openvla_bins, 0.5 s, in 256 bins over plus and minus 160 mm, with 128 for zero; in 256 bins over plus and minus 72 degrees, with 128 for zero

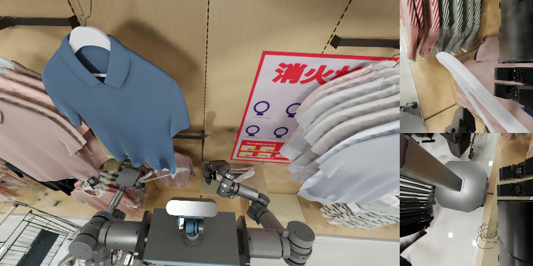R 84 332 1140, -10 99 14, -60 5 -80, 71, tips -106 -36 152, -143 -111 151, -120 -131 152, -51 -80 42, -35 -101 41. L -439 350 1224, 5 54 84, -41 -76 51, 62, tips -109 49 146, -130 113 149, -108 133 147, -47 84 39, -29 104 39. Camera 1387, 0 -66 -75

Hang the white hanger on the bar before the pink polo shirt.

128 128 128 128 128 128 110 128 128 128 128 128 128 128 128 128 128 128 128 128 128 128 124 102 90 128 128 128 93 128 128 128 128 128 128 128 128 128 128 128 128 128 128 128
